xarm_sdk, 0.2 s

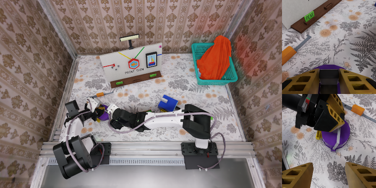R 150 181 121, 38 66 -64, 84 -53 -5, 43. L 236 271 83, 65 -56 -52, -65 -76 0, 24. Camera -165 4 949, 49 2 -87, 0 -100 -3
right.set_servo_cartesian([150.0, 181.4, 121.1, -175.4, -49.8, 54.2])
right.set_gripper_position(395)
left.set_servo_cartesian([236.0, 271.1, 83.2, 179.8, -58.7, -40.5])
left.set_gripper_position(219)

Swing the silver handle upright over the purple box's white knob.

right.set_gripper_position(405)
left.set_servo_cartesian([228.9, 272.2, 83.8, 180.8, -66.1, -42.3])
left.set_gripper_position(110)
